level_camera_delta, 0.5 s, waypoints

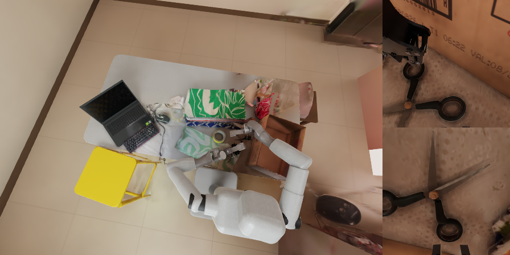R 463 1207 270, 28 96 -3, 0 3 100, 19. L 386 1210 179, 77 57 28, 34 0 -94, 15. Camera 1251, 0 96 28, 100 0 0

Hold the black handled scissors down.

R501511500500500500499 L509510503500500500499
